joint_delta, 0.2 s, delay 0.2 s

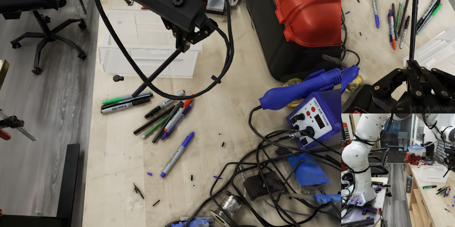R joints 10 32 2 -88 0 121 -34, 685 147 183, 0 1 -100, -72 70 1, 11. Camera 623 -206 546, 5 46 -89, 100 -9 1

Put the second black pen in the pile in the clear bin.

R567509469516509498784489
